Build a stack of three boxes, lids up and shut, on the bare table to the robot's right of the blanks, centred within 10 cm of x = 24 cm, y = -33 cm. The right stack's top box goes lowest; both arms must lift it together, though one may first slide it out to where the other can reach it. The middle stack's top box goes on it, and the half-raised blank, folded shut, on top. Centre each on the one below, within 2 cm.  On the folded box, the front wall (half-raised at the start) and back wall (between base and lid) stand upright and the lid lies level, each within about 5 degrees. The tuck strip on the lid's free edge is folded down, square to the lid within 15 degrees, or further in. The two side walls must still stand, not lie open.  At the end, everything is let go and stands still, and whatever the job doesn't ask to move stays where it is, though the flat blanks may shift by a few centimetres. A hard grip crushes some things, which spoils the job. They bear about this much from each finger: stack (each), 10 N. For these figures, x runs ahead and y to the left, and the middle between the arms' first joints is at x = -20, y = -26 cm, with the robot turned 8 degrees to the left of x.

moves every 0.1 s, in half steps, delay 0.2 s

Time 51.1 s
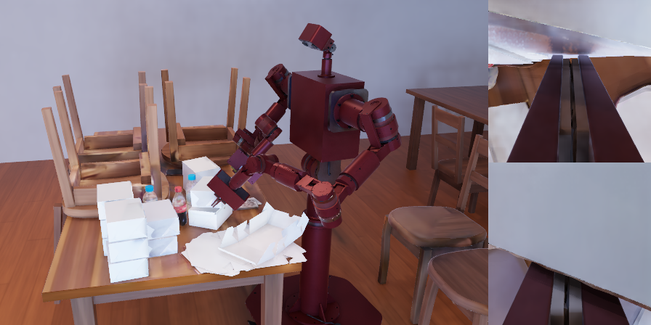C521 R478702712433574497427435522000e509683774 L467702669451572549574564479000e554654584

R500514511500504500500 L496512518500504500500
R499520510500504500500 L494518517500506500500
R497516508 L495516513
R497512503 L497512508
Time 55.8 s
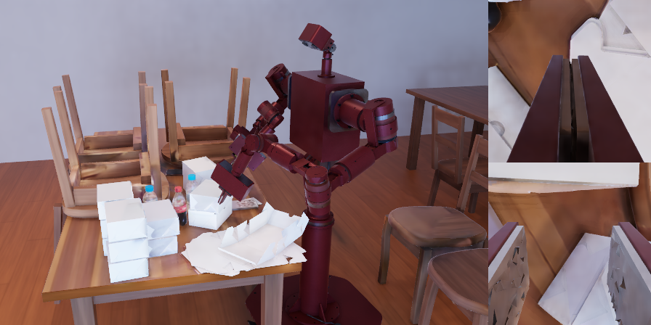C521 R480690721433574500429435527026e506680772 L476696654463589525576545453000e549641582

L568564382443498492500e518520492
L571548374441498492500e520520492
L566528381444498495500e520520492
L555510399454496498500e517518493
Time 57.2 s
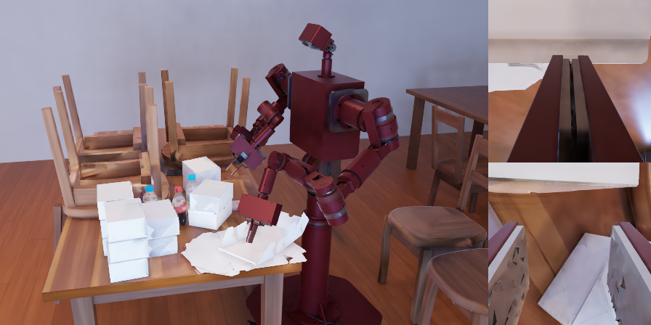C521 R480690720433574499428435526026e506680772 L499711613470587460580500440000e555648579

R545500446508438484500e501502504
R558492438504426484500e501502503
R567484439500422487500e501504504
R569476444496424492500e501502504
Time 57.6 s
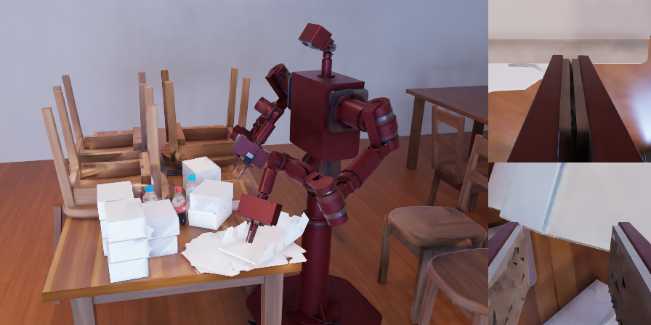C521 R488689710445581479419443491026e506680772 L499711613470587460580500440000e555648579

R566470453493432495500e501502504
R552472468492448497500e501502503
R532482482494470498500e501502503
R513494494496490499500e499500502
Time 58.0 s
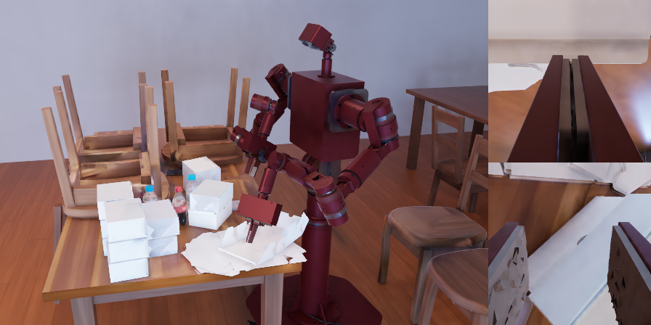C521 R502684699468582453432446450026e506680772 L499711613470587460580500440000e555648579

hold
hold
hold
hold
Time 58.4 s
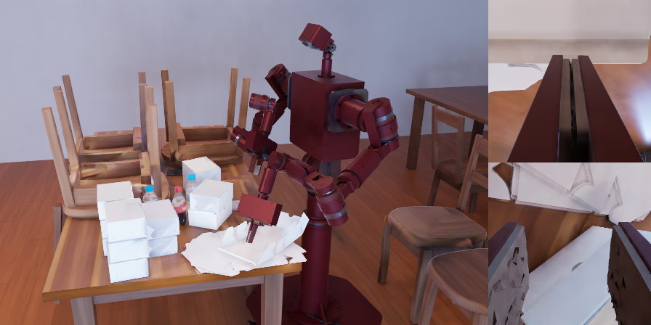C521 R505682698473582449437445446026e506681774 L499711613470587460580500440000e555648579

R501502498e499500502
R505510493497494501500e503508510
R512522485496484501500e506518524
R518536479496478501500e509526535
R525544477492476499500e514532545
R535550479489474496500e518536555
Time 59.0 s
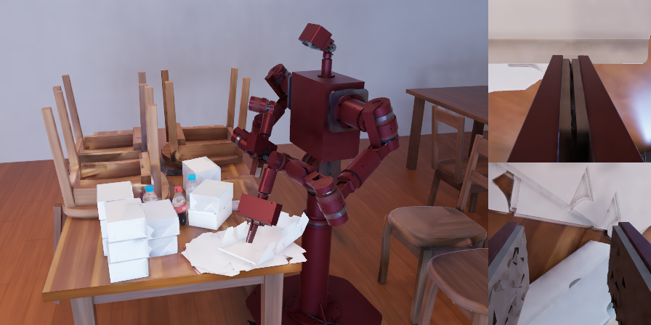C521 R508686695478579443443442441026e507684778 L499711613470587460580500440000e555648579

R543556479489472496500e523538561
R551558482484470496500e528538570
R557554489481472493500e532536575
R560552494482476491500e537532575
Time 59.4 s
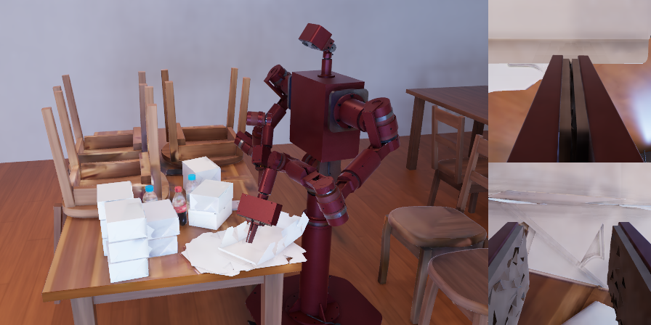C521 R516696690491574434454438436026e511690789 L499711613470587460580500440000e555648579

R559548500481480493500e537528575
R557540506479484493500e539522576
R554536511480488491500e539518574
R547530512482492491500e536512566
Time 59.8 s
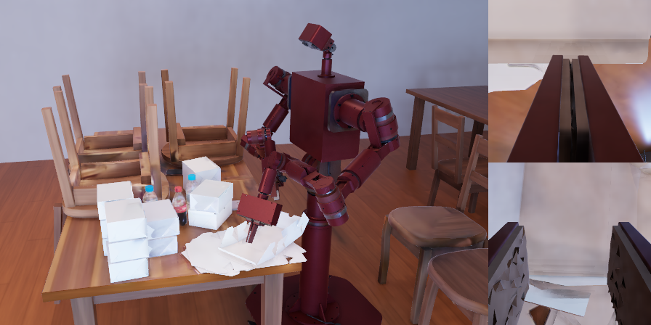C521 R530707689509562422464429440026e520698807 L499711613470587460580500440000e555648579

R538524514486494493500e531508556
R527518514489496496500e526504546
R519512511491500497500e519502535
R512508508495500496500e512500521
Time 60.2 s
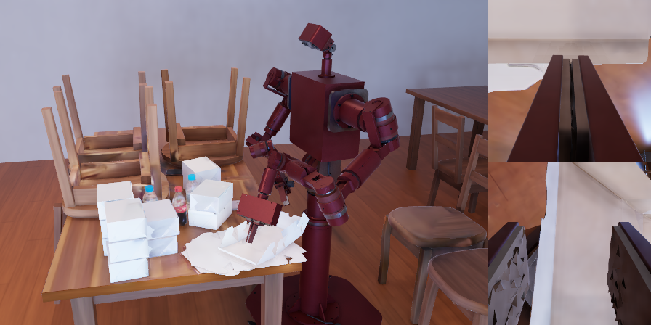C521 R538712691517551416463424446026e526700818 L499711613470587460580500440000e555648579

R505504504e504500508
hold
hold
hold
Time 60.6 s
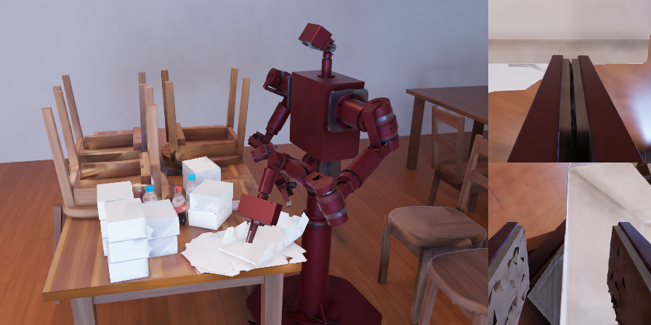C521 R540713693518549415462423448026e528700822 L499711613470587460580500440000e555648579

hold
R496508492500502500500
R495518483500504500500
R494520481
R497514486500502500500
R497514484
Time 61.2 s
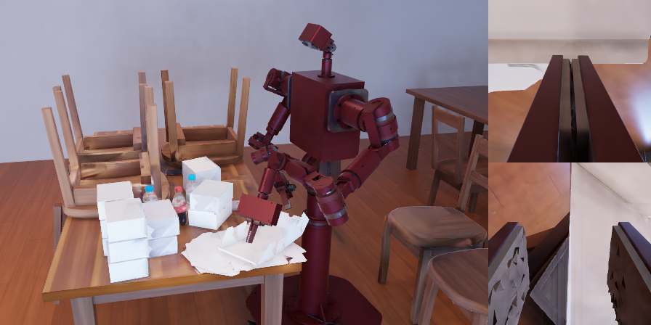C521 R539716690516550415461424448026e529700821 L500711613470587460580500440000e555648579

R494516481
R495516479
R497510486e514502486
R497510486500500500493e515502486
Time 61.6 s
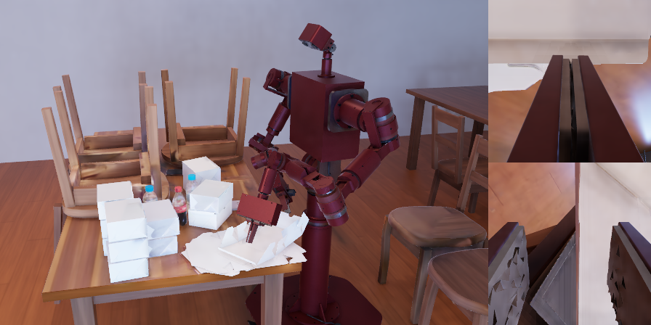C521 R538720687515550415460424448026e530701818 L500711613470587460580500440000e555648579

R496514482501502498493
R496514482
R495514483500500500495
R495514483500500500495
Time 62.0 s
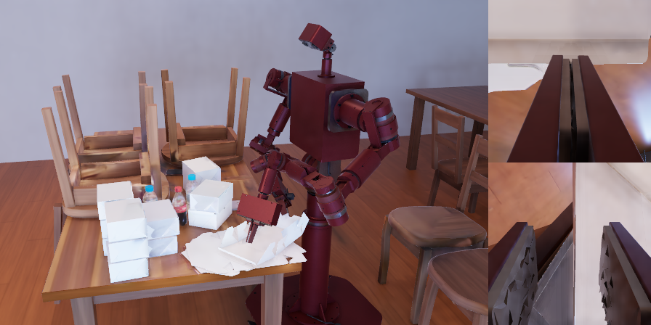C521 R537723683515550415460424449020e531701815 L500711613470587460580500440000e555648579

R497508490
R499502496500500500495
R501500498500498500495e510502497
hold
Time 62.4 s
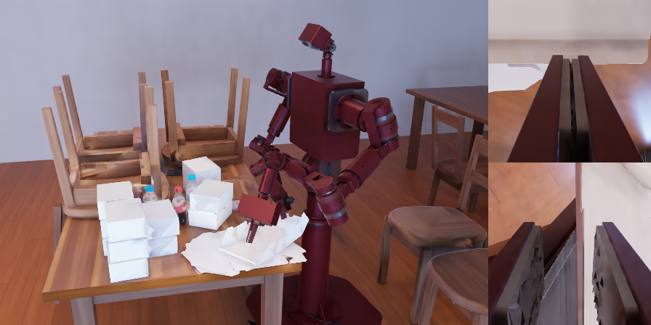C521 R536724681515550415460424449012e531701813 L500711613470587460580500440000e555648579

hold
hold
hold
hold
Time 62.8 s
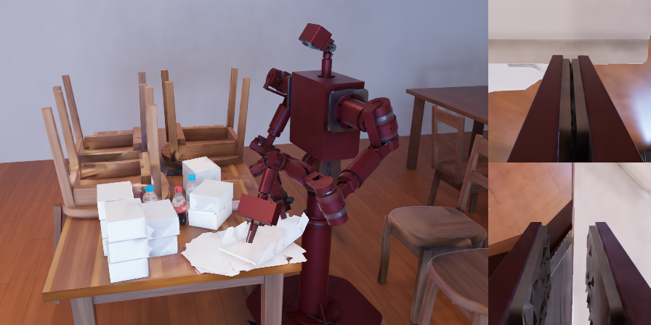C521 R536724681515550415461424448011e531701813 L500711613470587460580500440000e555648579

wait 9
R499500502500500500494
R500500500500500500494
hold
hold
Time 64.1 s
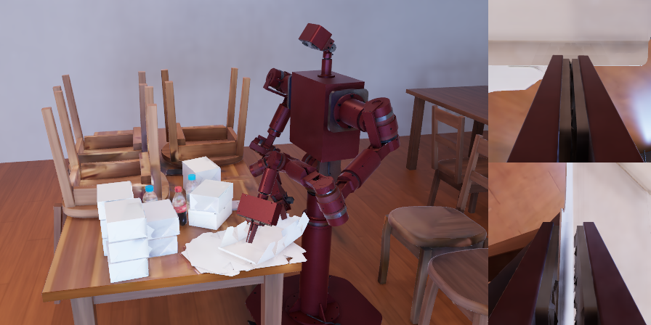C521 R536724681516550415461424449002e531701813 L500711613470587460580500440000e555648579

hold
hold
R500502500500502500496
hold
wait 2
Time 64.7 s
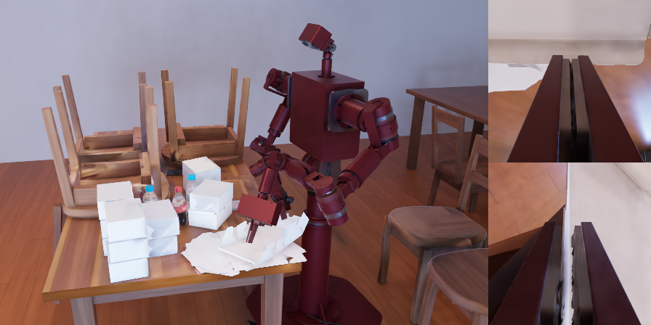C521 R536724680515549414461424449002e531701812 L500711613470587460580500440000e555648579

hold
R497494497514500490499
R496488494526500480499
R494488492529500479499
R493490491529498479499
R493492491526498480499
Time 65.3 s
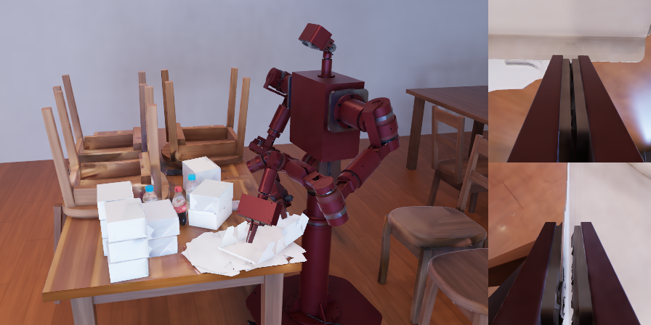C521 R536722680522560423452438438002e529699804 L500711613470587460580500440000e555648579

R493490489521500484499
R495492490515500488499
R496494492515500488499
R494496494517500487499
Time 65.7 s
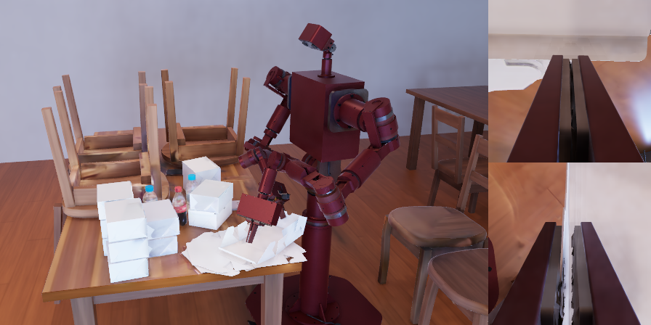C521 R535721678530568434445455429002e523696793 L500711613470587460580500440000e555648579

R494496494515500488499
R496496494512500491499e473482475
R498498495512500491499e472482477
R496498494511498493499
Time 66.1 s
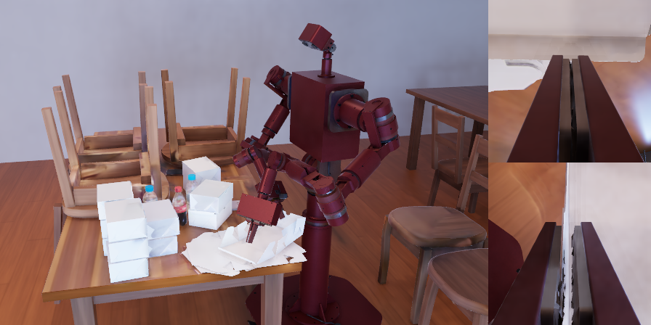C521 R534720677537573442442469425002e520692785 L500711613470587460580500440000e555648579

R498498495509500493499
R497498497509500493499
R497500497508500494499
R498500495508500494499
